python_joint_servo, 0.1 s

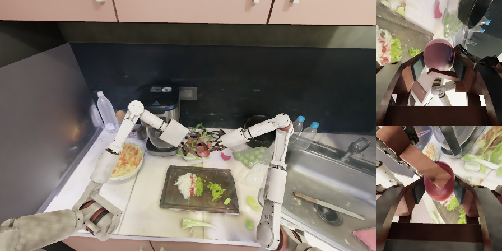R joints 134 -106 -68 -83 31 118 -17, 570 -56 327, 9 80 -59, 50 -55 -67, 46. L joints -122 -104 116 -93 -51 95 -68, 571 -58 330, -8 -80 -59, 36 -57 73, 47. Torso joints 601. Base. Camera 112 1 843, 77 0 -64, 1 -100 0
right.servo_j([2.338, -1.854, -1.190, -1.449, 0.550, 2.059, -0.304])
right.gripper.move(0.046)
left.servo_j([-2.129, -1.808, 2.019, -1.622, -0.889, 1.654, -1.192])
left.gripper.move(0.047)
torso.move(0.601)
base.move(0.000, 0.000, 0.000)

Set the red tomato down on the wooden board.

right.servo_j([2.337, -1.852, -1.192, -1.452, 0.547, 2.062, -0.304])
right.gripper.move(0.044)
left.servo_j([-2.123, -1.808, 2.021, -1.625, -0.885, 1.650, -1.191])
left.gripper.move(0.044)
